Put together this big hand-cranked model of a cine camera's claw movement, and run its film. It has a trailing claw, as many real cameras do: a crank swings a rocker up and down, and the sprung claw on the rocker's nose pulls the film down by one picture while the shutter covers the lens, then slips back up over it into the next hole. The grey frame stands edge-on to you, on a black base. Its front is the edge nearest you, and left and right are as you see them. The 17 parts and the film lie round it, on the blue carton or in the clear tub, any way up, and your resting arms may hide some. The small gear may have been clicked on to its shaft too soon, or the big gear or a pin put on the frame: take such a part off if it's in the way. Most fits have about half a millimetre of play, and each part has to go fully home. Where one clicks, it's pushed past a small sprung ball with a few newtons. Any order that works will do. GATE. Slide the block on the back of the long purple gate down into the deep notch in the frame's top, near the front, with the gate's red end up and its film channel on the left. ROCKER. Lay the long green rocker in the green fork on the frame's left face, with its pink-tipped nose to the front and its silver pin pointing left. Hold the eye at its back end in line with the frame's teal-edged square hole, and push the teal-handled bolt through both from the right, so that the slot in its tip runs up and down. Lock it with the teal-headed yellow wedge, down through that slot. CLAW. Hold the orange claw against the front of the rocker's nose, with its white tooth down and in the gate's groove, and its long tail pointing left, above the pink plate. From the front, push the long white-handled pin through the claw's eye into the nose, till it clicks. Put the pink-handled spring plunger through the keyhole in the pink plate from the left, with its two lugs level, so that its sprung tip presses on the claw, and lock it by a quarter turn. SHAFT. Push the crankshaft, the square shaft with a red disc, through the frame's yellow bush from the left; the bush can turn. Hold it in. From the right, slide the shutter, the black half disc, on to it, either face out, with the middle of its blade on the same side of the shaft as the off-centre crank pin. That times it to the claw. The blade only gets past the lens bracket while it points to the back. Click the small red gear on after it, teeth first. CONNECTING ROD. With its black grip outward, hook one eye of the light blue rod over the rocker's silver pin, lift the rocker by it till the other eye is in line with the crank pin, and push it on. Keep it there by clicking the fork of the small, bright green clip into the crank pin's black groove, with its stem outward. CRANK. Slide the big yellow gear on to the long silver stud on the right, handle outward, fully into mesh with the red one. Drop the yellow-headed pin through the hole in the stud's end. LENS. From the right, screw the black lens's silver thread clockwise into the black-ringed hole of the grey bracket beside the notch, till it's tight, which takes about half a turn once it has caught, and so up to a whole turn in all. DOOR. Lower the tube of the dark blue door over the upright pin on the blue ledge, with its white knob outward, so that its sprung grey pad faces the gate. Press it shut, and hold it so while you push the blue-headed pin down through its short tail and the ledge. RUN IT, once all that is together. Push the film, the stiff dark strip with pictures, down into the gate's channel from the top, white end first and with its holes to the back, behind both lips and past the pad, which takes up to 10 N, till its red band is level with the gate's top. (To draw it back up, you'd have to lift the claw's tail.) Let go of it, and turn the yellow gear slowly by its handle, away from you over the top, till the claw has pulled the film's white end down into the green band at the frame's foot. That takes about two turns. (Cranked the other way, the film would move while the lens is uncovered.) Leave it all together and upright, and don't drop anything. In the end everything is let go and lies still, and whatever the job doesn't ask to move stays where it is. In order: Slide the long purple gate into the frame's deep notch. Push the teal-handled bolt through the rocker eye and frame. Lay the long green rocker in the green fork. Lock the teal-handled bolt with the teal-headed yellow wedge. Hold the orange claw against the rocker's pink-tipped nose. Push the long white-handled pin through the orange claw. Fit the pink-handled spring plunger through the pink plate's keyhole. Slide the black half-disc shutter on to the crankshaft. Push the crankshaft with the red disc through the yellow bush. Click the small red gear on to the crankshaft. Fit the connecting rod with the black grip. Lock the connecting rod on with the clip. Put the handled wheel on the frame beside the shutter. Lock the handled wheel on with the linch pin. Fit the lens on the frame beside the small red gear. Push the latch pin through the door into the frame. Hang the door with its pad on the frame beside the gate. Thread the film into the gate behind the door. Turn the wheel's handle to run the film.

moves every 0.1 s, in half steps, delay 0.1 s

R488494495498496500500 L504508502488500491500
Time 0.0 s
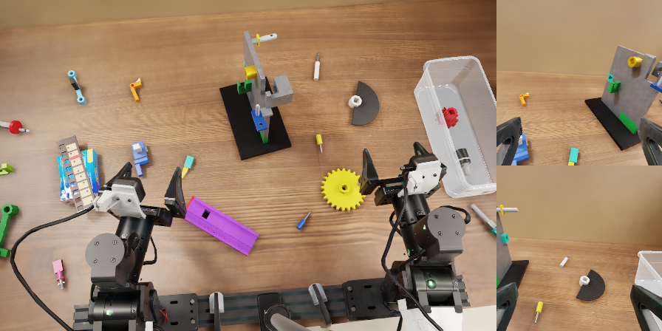C569 R563677328487506599599500513095 L456672316518505598597483483095

R478486491496490500500 L508516502477502485500
R471472488498488500500 L508520504467500478500
R469448486504488500500 L508500502469498474500
R457434480504482500500 L510488503471496472495
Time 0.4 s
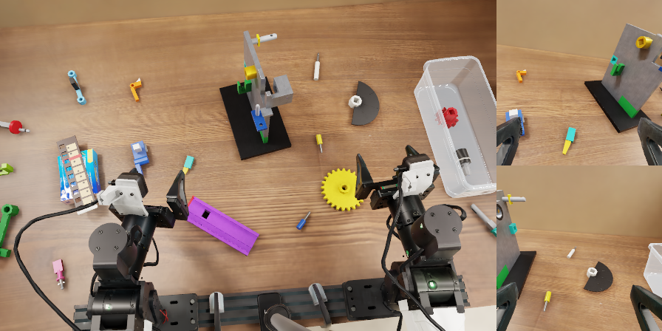C569 R559678326479512597598501521095 L457680317519523595595473487095

R453432478500482500500 L508490502469494472495
R445426475498478500500 L508490502473494475500
R443428475496478500500 L506488504477492477500
R447432475496480500500 L506484504481492479500
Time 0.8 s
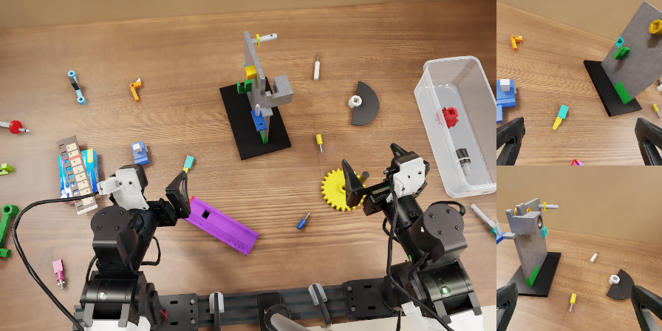C569 R548670321464516592593500536095 L458683317521539589592460496091

R471448486498490502500 L506488504477492479500
R494464498 L508490506473490479500
R506478502 L510494507469488478500
R504480500 L512494507467488478500
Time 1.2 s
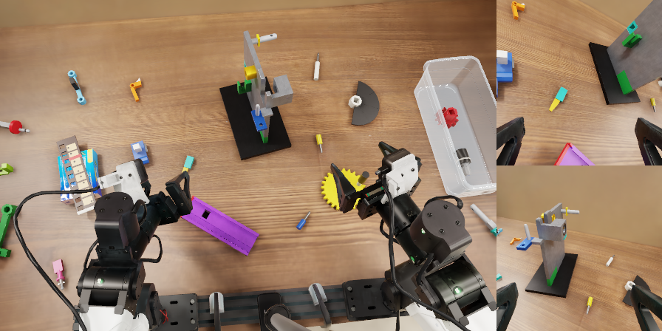C569 R544666319459517590591501541095 L459687316523554581587452508091

R504478500 L508494506469484478494
R502478500 L510494507469484478494
R502482500 L510494505469482480500
R500490500 L510494507467480482500
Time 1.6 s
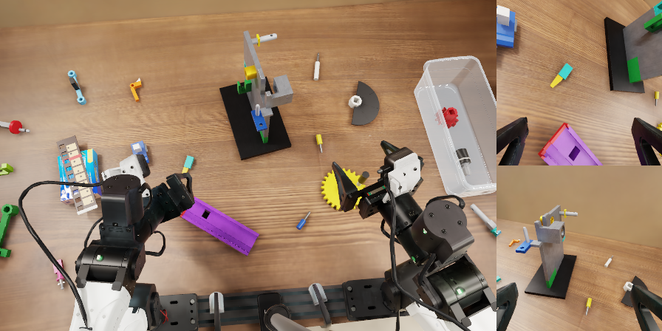C569 R545664319460517590591501541095 L460692315524570568582448525085

R500496500 L510494507469480484500
R500498500 L510496509469478486500
L510498509469478488500
L510498509466476490500
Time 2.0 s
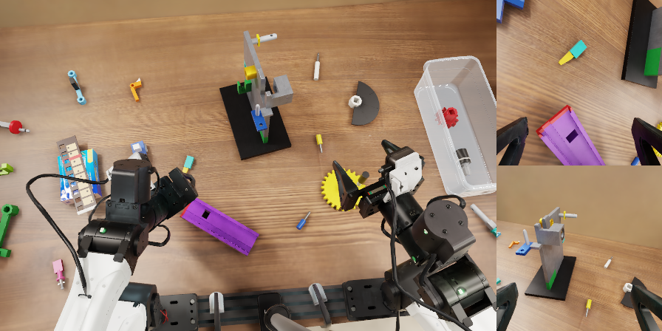C569 R545664319460516590592501540095 L462696314523583551575451544085

L508498506468476492494
L508498508468474492494
L508498506468474494500
L510498509468474496500
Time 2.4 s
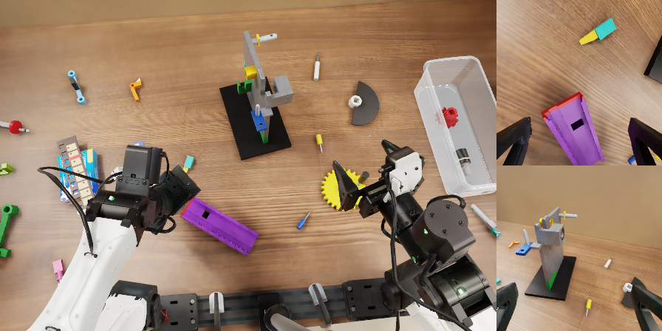C569 R545664319460516590592501540095 L463700313521593531568463563080

L510500507468474500500
L510502509470474502500
L505494512482480501500
L505494512484480503500
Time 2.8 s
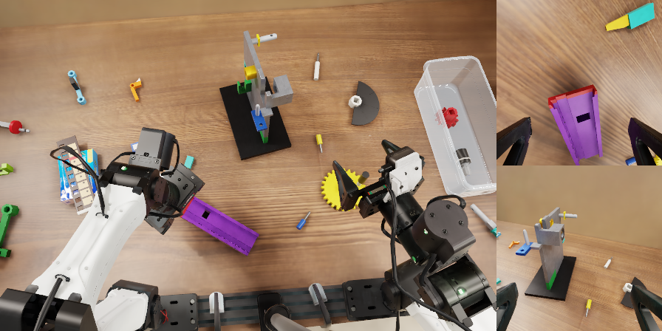C569 R545664319460516590592501540095 L464703311518597514561478576080

L506494508484482503500
L507498510482482505500
L506500508482482507500
L506500508480480507500
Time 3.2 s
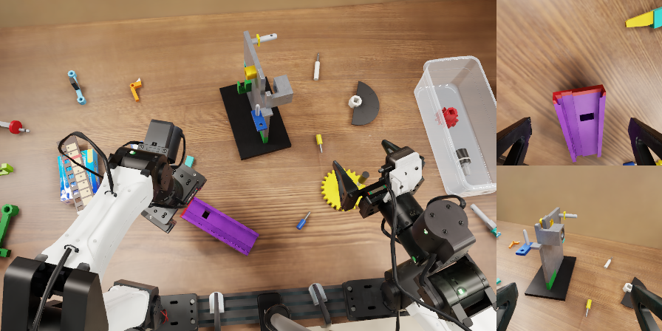C569 R545664319460516590592501540095 L465705310515599502556489582080

L506500508482480507500
L505496512490486505500
L503492514498490504500
L501488516502494504500
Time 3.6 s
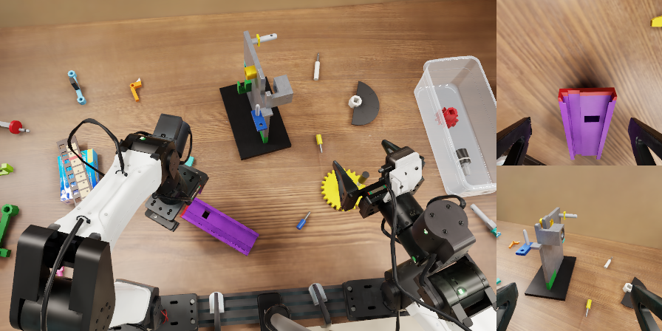C569 R545664319460516590592501540095 L465707309513599494550499586080

L501488516
L501488516
L501490514
L501492510
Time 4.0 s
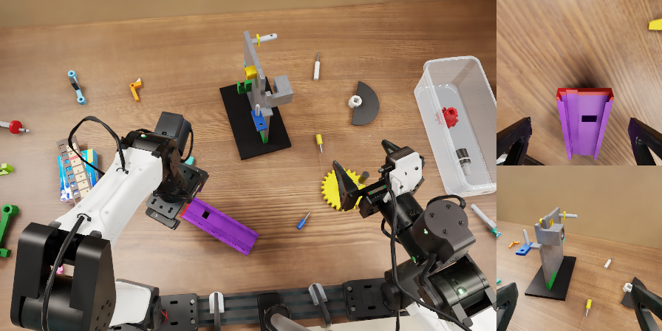C569 R545664319460516590592501540095 L465706311512599494549499587080

L500496504
hold
hold
hold
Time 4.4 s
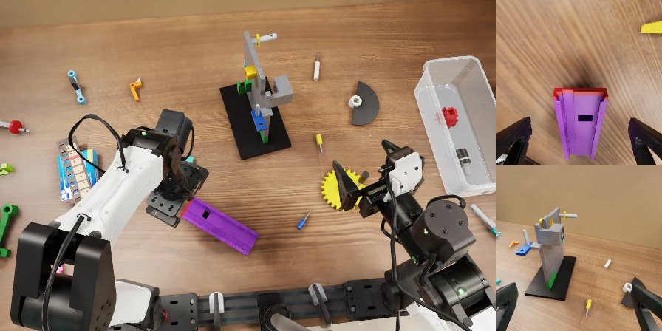C569 R545664319460516590592501540095 L465705311511599495549499587080

hold
L504514498
L508528498498502500500
L506532494
L503536488
L501534484
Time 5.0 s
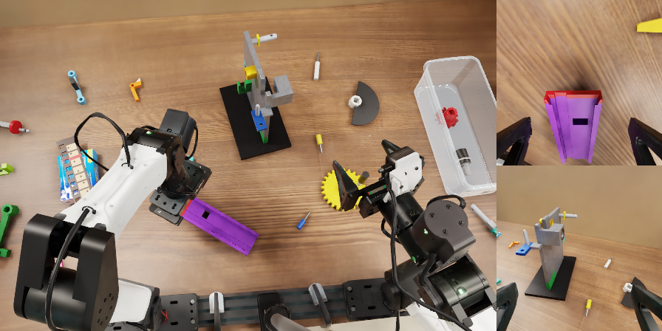C569 R545664319460516590592501540095 L466708313512599495550498587080

L499536482
L499530482
L497528482
L499530482
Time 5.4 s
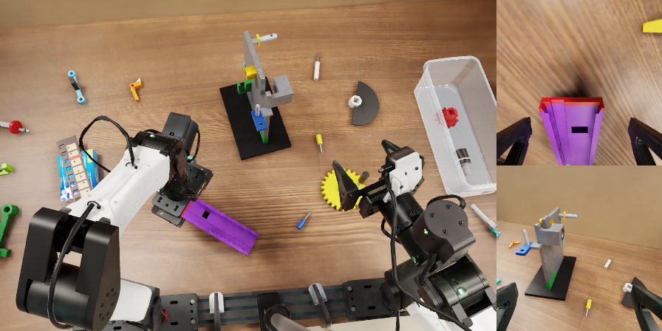C569 R545664319460516590592501540095 L467710312511599495550499587080

L499532482
L497530480494500502500
L497522482
L497518484
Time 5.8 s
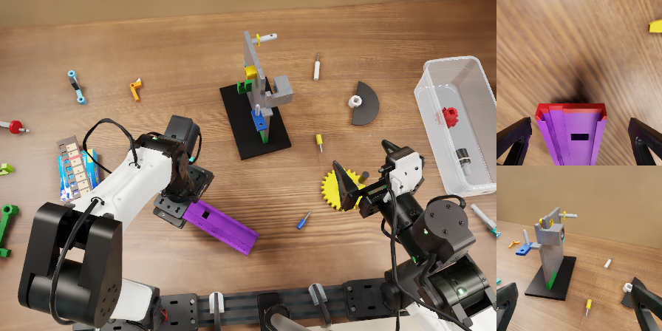C569 R545664319460516590592501540095 L467713312511599494550499587080

L497516484
L497516484
L497516484
L497512488
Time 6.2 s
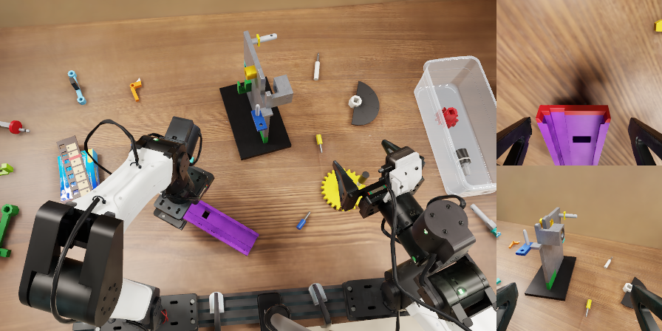C569 R545664319460516590592501540095 L467714311511599494549500587080

L498506492
L498502498
L498502498
hold
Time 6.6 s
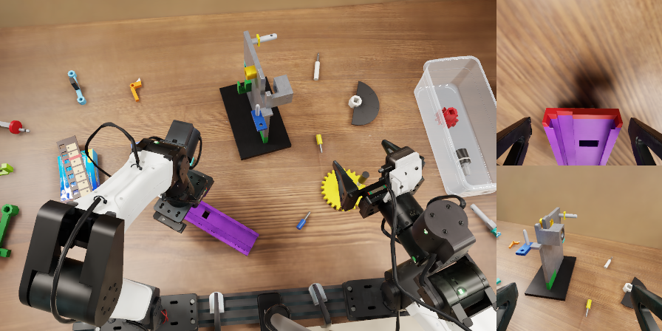C569 R545664319460516590592501540095 L467715310511599493549501587080

hold
hold
L500498502500500498460
L500498502500500498460
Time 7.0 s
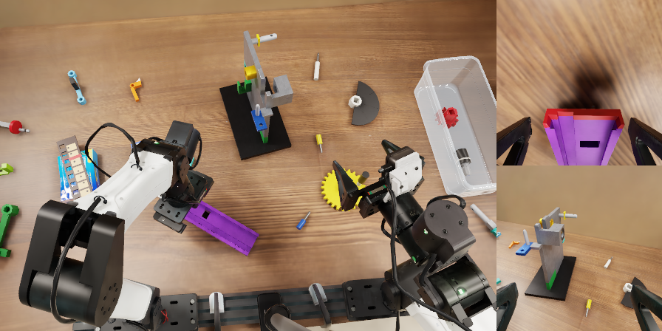C569 R545664319460516590592501540095 L467715310511599493549501587059

L500498502500500498460
L502498500500500498460
L502498500500500498460
L502498500500500500460
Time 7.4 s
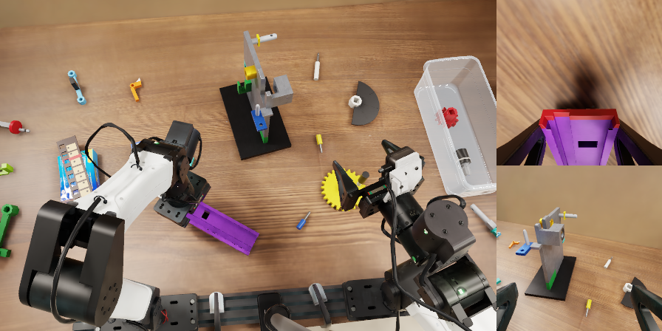C569 R545664319460516590592501540095 L467715310511599493549501587053

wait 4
L500480500
L500460500
L505434512510508499490
L512412537524514495490
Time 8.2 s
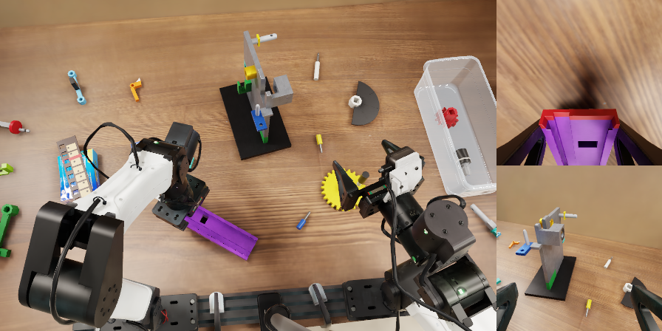C569 R545664319460516590592501540095 L466712307510599489550505587053

L518418547534524494490
L520434545536534496490
L518446541536538498490
L518448543538540498490
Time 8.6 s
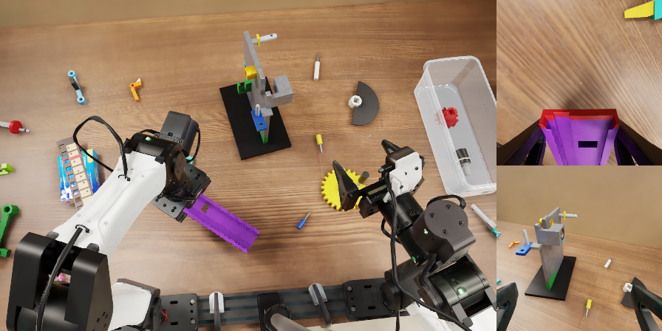C569 R545664319460516590592501540095 L468703312512599501560492580053

L519444551542540496490
L519444549542542498490
L518444547542542498490
L516444547542540498490
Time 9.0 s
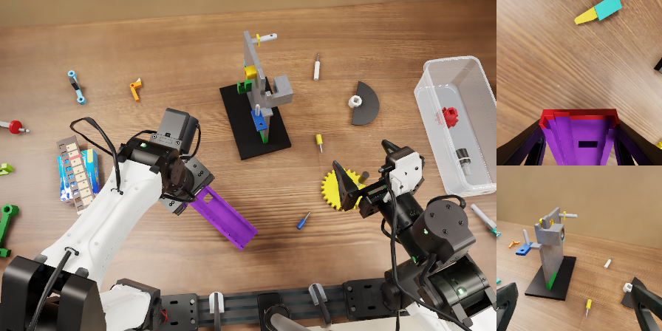C569 R545664319460516590592501540095 L471697317517597517573476564053

L516444545542540498490
L516446541540542498490
L516448539540542500490
L518450535538542498490
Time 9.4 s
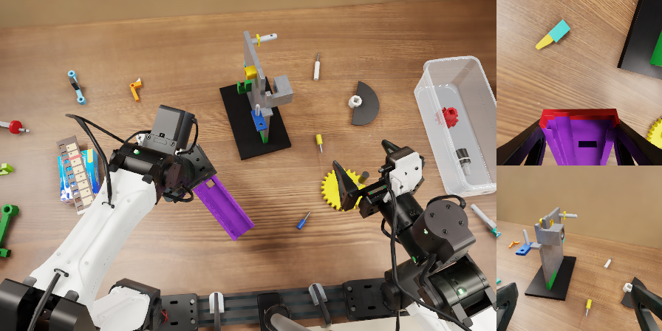C569 R545664319460516590592501540095 L473690323522592532583465543053

L518450533538542498490
L518452531536542498490
L521454529536544498490
L521456527536544498490
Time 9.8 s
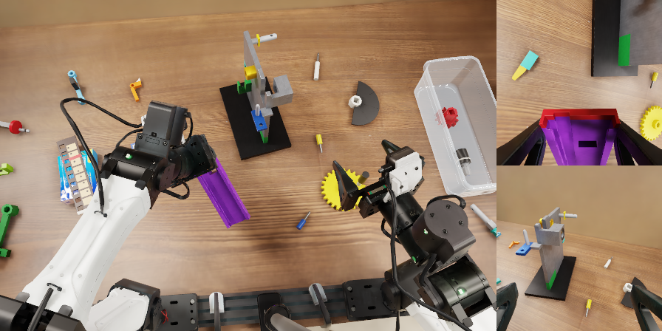C569 R545664319460516590592501540095 L476684329530585544589458520053

L521454527536544496490
L523454523536544496490
L523454523536544496490
L525454521538546496490
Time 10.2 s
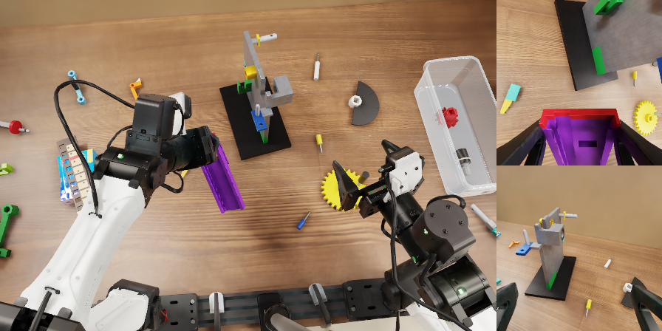C569 R545664319460516590592501540095 L478678334540576551589456495053

L525452521538546496490
L527454521538546498490
L527454521538546498490
L527454523538546496490
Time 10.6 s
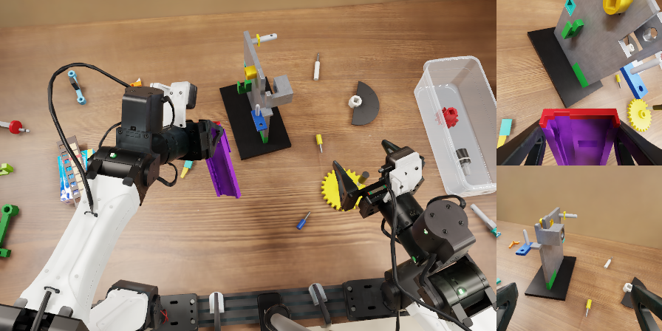C569 R545664319460516590592501540095 L481672338552565555586458470053

L527450525538546496490
L529444528540546496490
L529434530542546494490
L528426534546546494490
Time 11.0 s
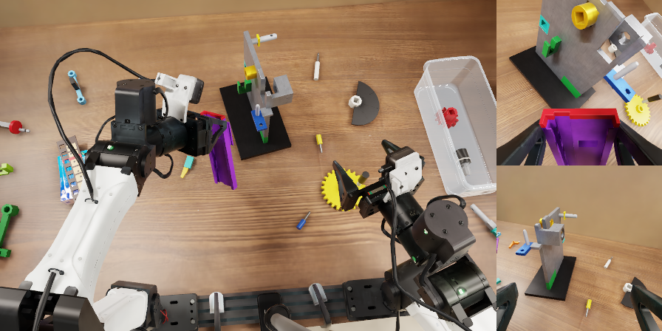C569 R545664319460516590592501540095 L483670341563557553577463448053

L528424532546548494490
L529426530546548494490
L527426529546548492490
L527426527548546493490
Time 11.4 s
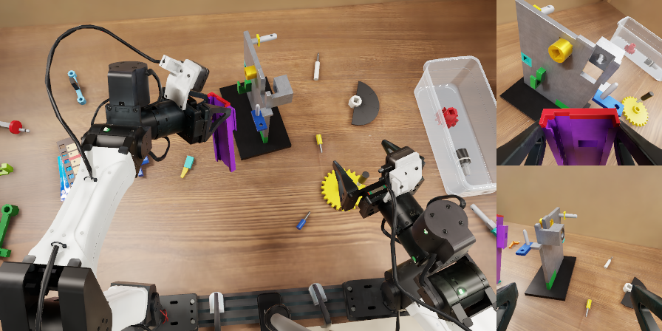C569 R545664319460516590592501540095 L486664346574547548564472429053

L527426525548546493490
L525426525548546493490
L523426525548546493490
L523428523548546493490
